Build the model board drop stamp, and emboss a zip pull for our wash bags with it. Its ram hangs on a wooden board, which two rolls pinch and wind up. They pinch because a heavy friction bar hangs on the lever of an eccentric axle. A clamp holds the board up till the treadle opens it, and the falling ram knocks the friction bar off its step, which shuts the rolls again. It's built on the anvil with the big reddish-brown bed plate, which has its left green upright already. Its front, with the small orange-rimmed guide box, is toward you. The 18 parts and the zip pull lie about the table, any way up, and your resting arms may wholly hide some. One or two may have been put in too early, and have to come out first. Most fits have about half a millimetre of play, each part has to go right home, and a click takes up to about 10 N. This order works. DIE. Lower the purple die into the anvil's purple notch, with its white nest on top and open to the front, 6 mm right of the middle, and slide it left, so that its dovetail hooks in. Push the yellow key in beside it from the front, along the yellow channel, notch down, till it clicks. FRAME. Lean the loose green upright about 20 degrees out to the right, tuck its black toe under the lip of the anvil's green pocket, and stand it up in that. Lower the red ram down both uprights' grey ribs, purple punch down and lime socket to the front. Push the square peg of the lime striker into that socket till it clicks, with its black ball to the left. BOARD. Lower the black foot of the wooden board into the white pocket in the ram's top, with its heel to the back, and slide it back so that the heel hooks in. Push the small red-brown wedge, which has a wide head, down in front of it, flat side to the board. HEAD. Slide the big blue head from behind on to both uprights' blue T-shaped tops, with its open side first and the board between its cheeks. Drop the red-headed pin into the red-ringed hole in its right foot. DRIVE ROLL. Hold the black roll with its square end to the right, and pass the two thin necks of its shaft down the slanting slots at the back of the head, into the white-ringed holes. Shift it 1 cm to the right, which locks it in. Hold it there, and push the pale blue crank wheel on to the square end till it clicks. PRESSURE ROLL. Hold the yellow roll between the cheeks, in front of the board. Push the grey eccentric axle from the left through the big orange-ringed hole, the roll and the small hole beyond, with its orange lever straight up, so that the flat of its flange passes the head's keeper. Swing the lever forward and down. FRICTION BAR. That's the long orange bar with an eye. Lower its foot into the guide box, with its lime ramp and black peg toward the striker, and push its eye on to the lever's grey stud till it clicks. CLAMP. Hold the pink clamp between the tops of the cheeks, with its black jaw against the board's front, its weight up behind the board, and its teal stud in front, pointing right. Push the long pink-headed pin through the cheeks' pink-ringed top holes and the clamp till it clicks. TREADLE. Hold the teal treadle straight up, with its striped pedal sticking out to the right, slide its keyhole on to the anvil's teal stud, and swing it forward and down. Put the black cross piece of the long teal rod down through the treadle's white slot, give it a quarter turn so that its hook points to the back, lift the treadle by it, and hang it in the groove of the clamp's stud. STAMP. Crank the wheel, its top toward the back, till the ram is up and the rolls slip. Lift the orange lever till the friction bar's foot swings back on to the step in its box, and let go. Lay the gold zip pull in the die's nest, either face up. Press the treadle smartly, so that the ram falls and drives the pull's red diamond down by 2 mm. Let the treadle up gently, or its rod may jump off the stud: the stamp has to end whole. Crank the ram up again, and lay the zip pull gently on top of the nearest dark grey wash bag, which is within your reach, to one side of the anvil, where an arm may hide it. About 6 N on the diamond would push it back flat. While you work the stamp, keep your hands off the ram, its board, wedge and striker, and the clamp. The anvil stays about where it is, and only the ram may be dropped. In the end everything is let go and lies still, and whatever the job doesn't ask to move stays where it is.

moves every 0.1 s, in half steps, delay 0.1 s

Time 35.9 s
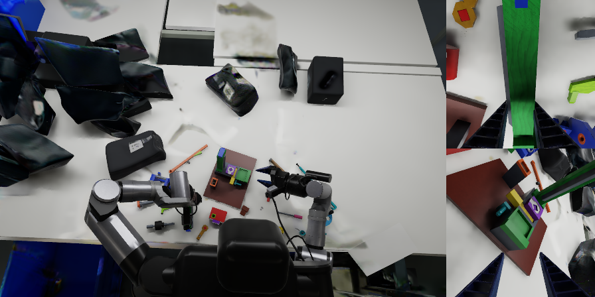C568 R542804342421552531480429568051e587773252 L469816313505600498400505494035e412710295

R519498500509496501500 L615450482492486457490
R520498499511496502500 L618456477488484452490
R520498499511494502500 L611462472484484451490
R520498499509496501500 L603470488486482452490
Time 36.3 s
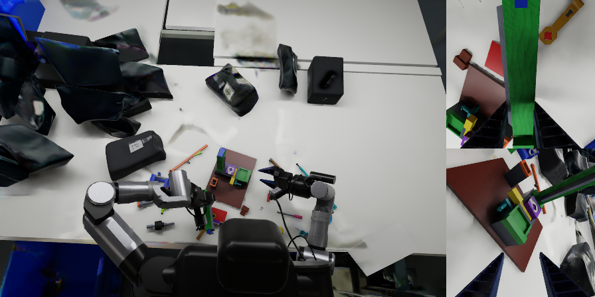C568 R545803342419549532478424561051e588772252 L492806308536593494408535482035e410711293

R520496499509496501500 L602474504487480454490e494548491
R518496498511494502500e521492497 L583480516487474454490e490554486
R521498497509494501500e522492495 L570482521486470455490
R519500496510496499500 L564482523487470458490
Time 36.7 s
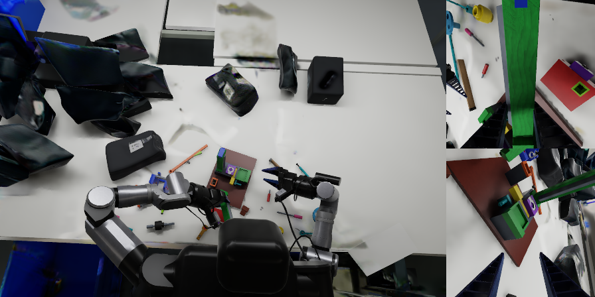C568 R549801342417545532477419554051e591771251 L511801309566575494429560464035e408719290

R517496496511496502500 L570476521488472456490
R519496496509496501500 L565474525488470456490
R518496498509496501500 L559474531488466459490
R518494498512496500500 L551472528488464459490
